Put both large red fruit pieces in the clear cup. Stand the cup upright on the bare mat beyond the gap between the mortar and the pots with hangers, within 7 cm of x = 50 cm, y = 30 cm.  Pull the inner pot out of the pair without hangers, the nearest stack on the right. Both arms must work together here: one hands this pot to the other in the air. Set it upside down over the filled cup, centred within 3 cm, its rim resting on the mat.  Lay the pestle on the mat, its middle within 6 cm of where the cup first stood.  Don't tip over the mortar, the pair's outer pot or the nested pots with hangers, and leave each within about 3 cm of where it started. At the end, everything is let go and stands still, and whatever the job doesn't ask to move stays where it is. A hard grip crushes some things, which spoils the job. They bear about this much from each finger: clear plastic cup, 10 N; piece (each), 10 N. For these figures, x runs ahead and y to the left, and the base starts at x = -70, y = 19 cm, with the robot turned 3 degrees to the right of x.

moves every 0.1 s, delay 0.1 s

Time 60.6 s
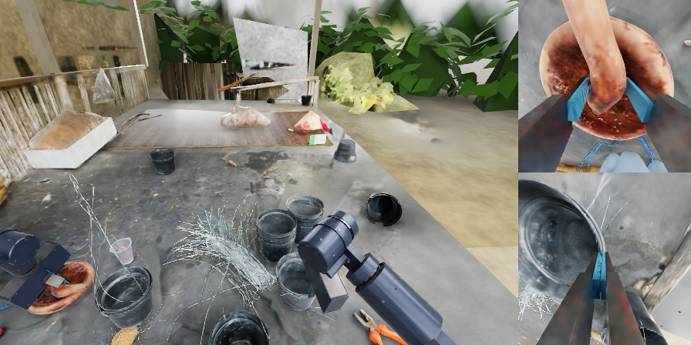C530 R538660357495598520525520405002e578612291 L346680373496596528479526406041e349599282 E500530

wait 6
R500498500 L499495499
R500496500 L499490498
R500491500 L497480494500498501490
R500488500 L496471490500497502490
R500483501 L492473477500492506490
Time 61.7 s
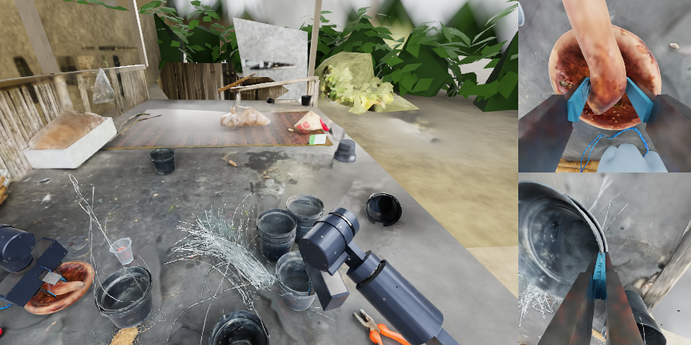C530 R538656358495598520525521405001e578610292 L345673370495596527481526405041e346598279 E500530

R499479500e504488510 L490477466500487510490
R499475500e504486511 L490489455500487511490
R501473501 L487500447500487511490
R500471501 L488509443499490508490
R500470500 L489512443499493506490
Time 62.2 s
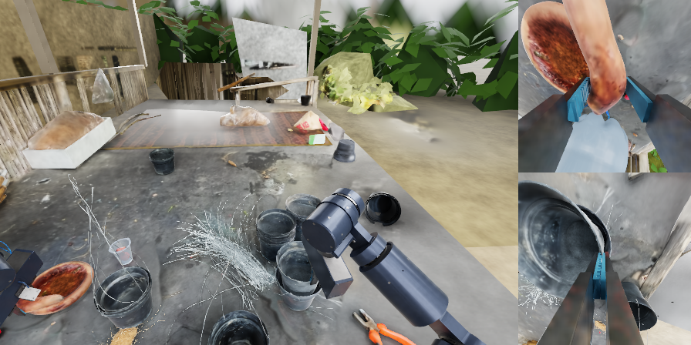C530 R538643358495598520525521405001e578604296 L340668346472593524500525403041e336597264 E500530

R500469500 L488516445499494506490
R500469500 L488518448500495505490
R499473501 L489521462500497503490
R499478501 L490525475499498502490e500508480
R500486500 L493522488e503512489
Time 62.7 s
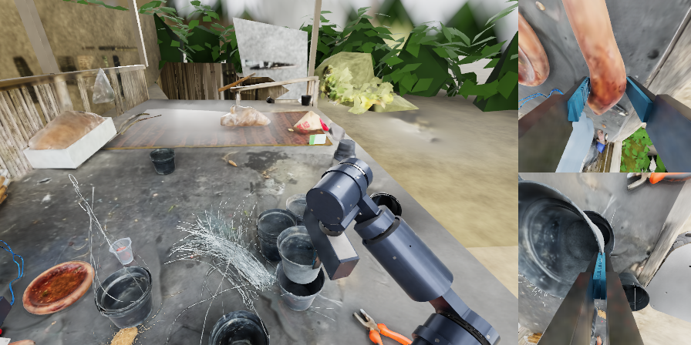C530 R537629358495598520525521405001e577596300 L334678324463591521506525403041e331597248 E500530

R500493500e506492505 L496520496
R500496500e507494505 L498512500
L500506499
L500503500
hold
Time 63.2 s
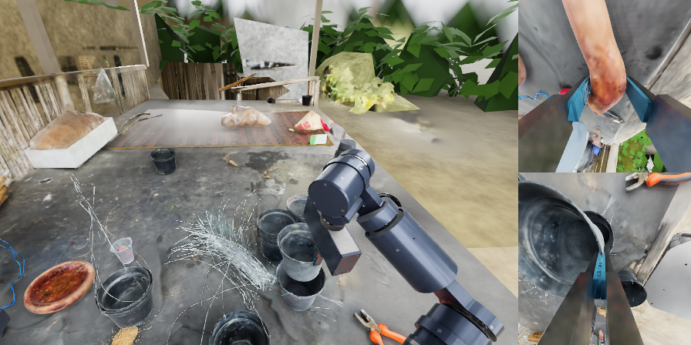C530 R536626358496598520524520405001e575592303 L331682326463590521506525403041e329599249 E500530

hold
hold
hold
R500497502500500502500 L500499500500500500514
R500494504500501504500 L500499500500500500514
R500488507499502509500 L502495499500500500505
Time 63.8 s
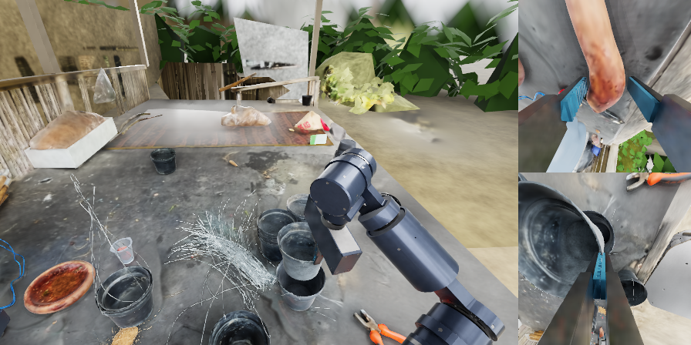C530 R536625359493598520523521405001e577592303 L331682326463590522506526404055e329599249 E500530

R500482509499502513500 L504489497
R500479512500503516500 L508478497500498499500
R500477513500503518500e523494504 L512469497501496497500
R500475513499503518500e526493505 L513462505504490491500e498483502
R501473512498503519500 L514456511506484487500
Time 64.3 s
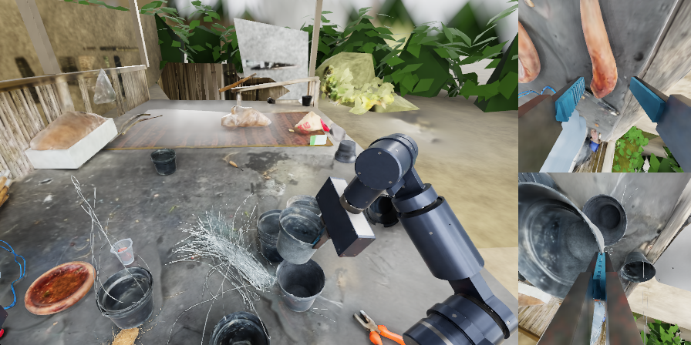C530 R534618363465591521509525404001e582596302 L334675325468592521514526405055e325600250 E500530

R499474513499503518500 L513456519508477482500
R498472512499503519500 L513454525510472476500
R496472510499503518500 L513456527511472476500
R495471509500503518500 L513455526511472476500
R495470509500503519500 L513453525511471475537
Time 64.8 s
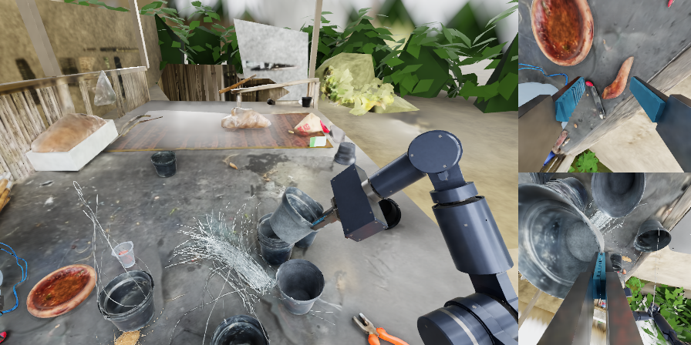C530 R534604370436574521496525403001e593595305 L345652336495596528570524433055e331598250 E500530

R494470508499503518500 L513452525510471476537
R493470507499503518500 L513451524510471476520
R493469508499503519500 L513450524512471475500
R490469508499503519500 L513450524512471475500
R488469507500503518500 L513450523511472475500
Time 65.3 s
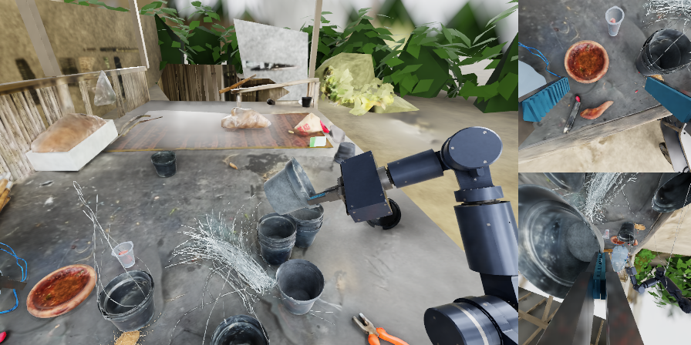C530 R531587375416547525482520404001e595597305 L351626349516585551599490486092e335601256 E500530

R482470506500503517500 L515450523509476476500
R477469506499503517499 L516449524508480477500
R474469506499503516499e491505496 L519446526506488478500
R473469506499503516499e491505495 L523444527504496478500
R472469505500502516499 L526441529503501477500
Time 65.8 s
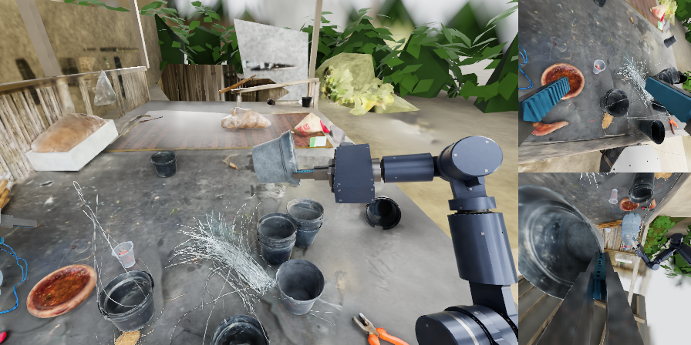C530 R518570379407519530471511405001e589601303 L361598362531567567585448513092e340599267 E500530

R472470505500502516499 L526440529502504478500
R469473504499502515499 L528439528502505478500
R467478503499502512499 L527439528503505478500
R463481502500502510499e488500495 L532443526502505479500
R461485502500501508499e491499497 L536447524502505480500
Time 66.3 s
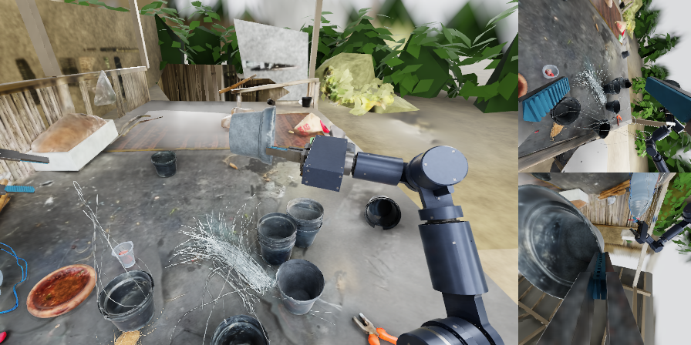C530 R501556381406495534466503406002e579602299 L376568378560546565557418505092e344586283 E500530

R462488502500501507499 L546459519502504483500
R462487501500501507499 L554470513502503487500
R466489501499501506499 L562478509501503490500
R473491500499500504499e497494501 L567484507501502491500
R484494500500500502499e507496504 L568486507501502492500
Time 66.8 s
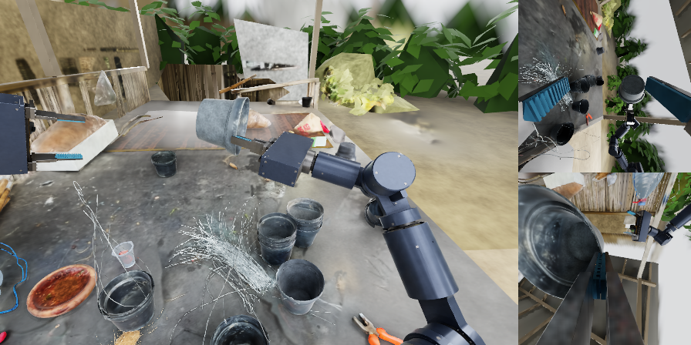C530 R483551381408485535465497406002e572601297 L405552385573527563535406500092e356585295 E500530

R492498500 L567487507501503492500
R497499501 L568486506501503492500
L567486506501502492500
Re512500503 L553488505501501493500e536508513
Re514500504 L542491503501502495500e531505509
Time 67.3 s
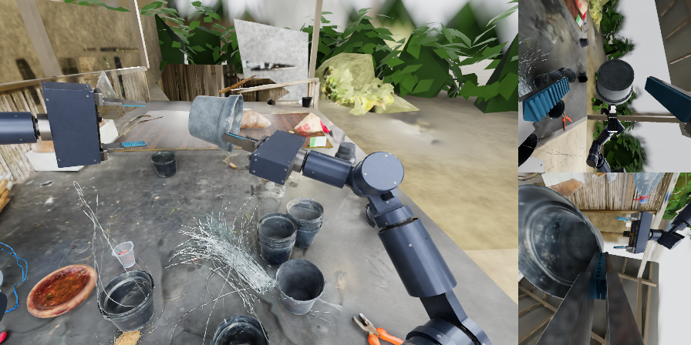C530 R480550381408484536464497407002e574600299 L440546389578516560521402498092e372590302 E500530

R502500501 L526495502500501497500
L512497501
L504498500
hold
hold
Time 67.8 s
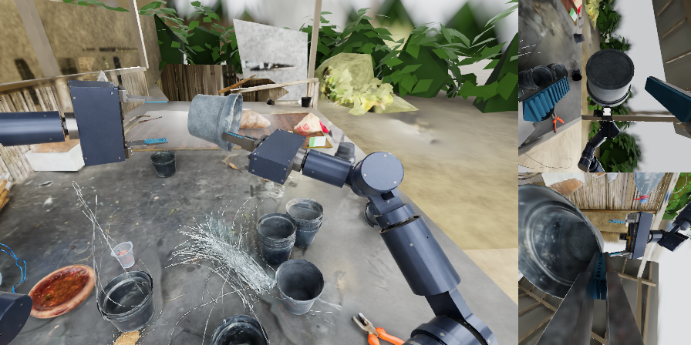C530 R480545379408484536464498407002e575594297 L446540387579513560518402498092e378586302 E500530

hold
hold
hold
hold
L505499503
L509500505
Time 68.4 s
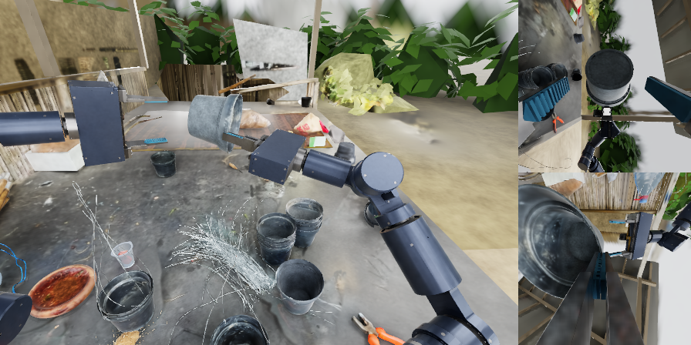C530 R480545379408484536464497407002e576594297 L447540387579513560518402498092e380586302 E500530

L517500510501501499500
L524500514
L524499513
L520499511
L513500508
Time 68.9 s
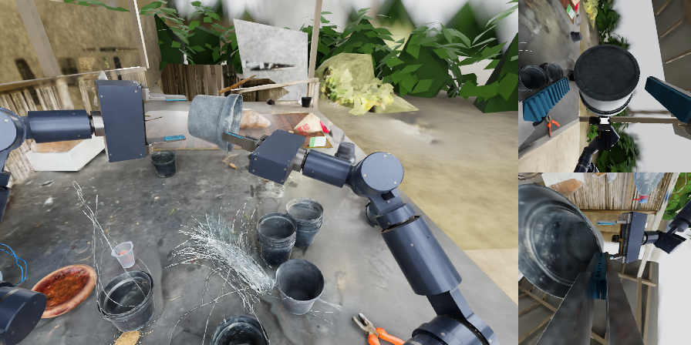C530 R480545379408484536464497407002e576594297 L457540393580512559516401498092e385585304 E500530

L508500505
L506500504
L506500504
L504499503
L503499502
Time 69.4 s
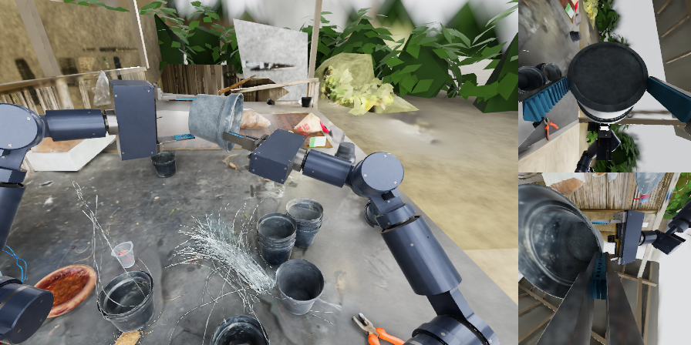C530 R481545379408484536463497407002e576594297 L460540396580512559516401498092e388583305 E500530

hold
hold
L500499500500500500492
L500499500500500500492
L500500500500500500488
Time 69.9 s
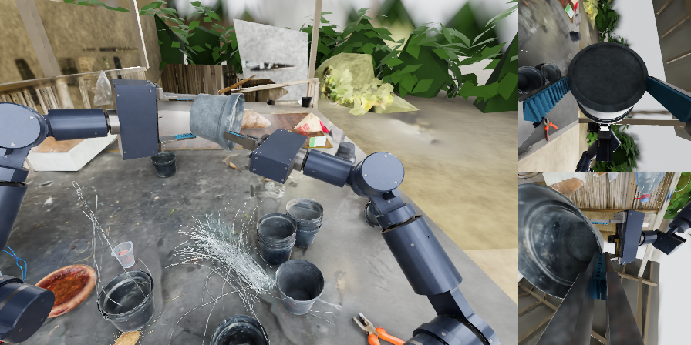C530 R481545380408484537463497407002e576594297 L461540396580512559516401498092e388583305 E500530

L500499499500500500492
L500499500500500500492
L500500500500500500492
hold
hold
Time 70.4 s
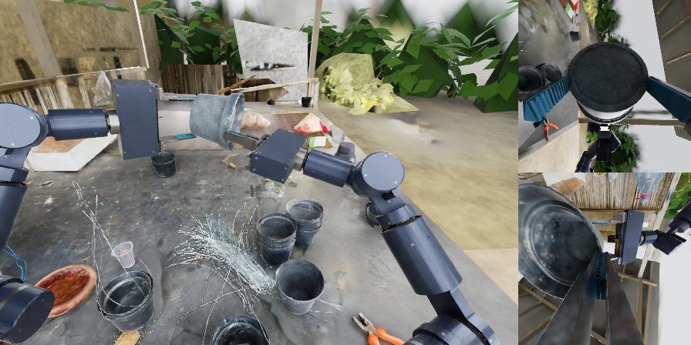C530 R481545380408484537463497407002e576595297 L461540396580512559516401498092e388583305 E500530

hold
R500500500500500501531
R500500500500500501531
R500500500500500500517
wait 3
R504500499 L496497501
R508501497 L491496502
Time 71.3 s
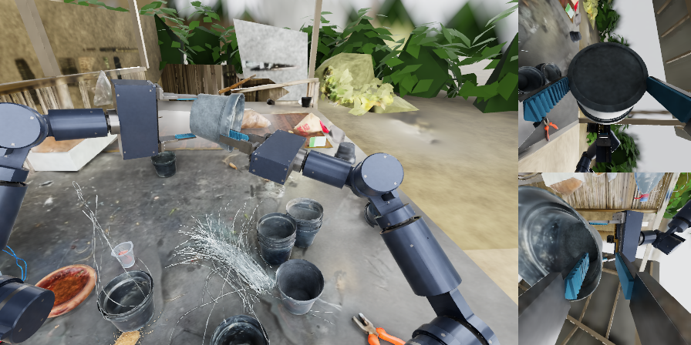C530 R481545379408483536464497407032e577596296 L461540396580512559516401498092e387582305 E500530

R516503494 L482492503501499501490
R524504491 L474489504
R527505490e523516496 L464489505501497504490
R529506489e525516495 L456491505501494507490
R524506492 L447494505502491511490
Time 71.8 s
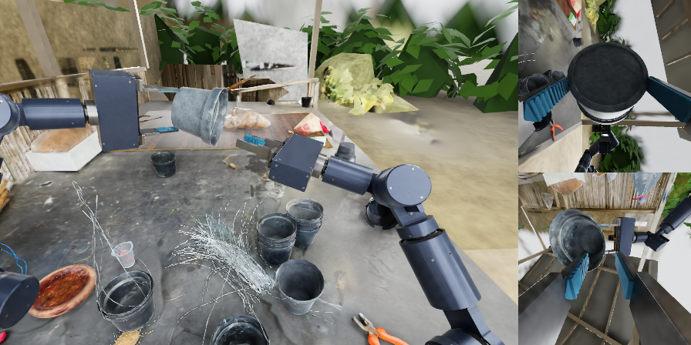C530 R491547374408483536464497407032e583601295 L447536398577515562521402497092e381578305 E500530

R517505494 L444498505502490513490
R509502497 L443503506502491515490
L443508507503492516490
L445517508502495517490
L448524509501498518490
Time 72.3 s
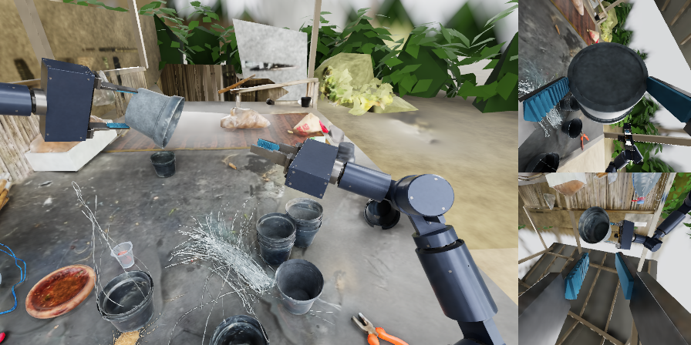C530 R498548372408483536464498407032e587605293 L415540402559532574550413498092e366569302 E500530

L450527509501499518490
L450530509500500519490
L454533509500502519490
L456534508500502518490
L463541507501504518490
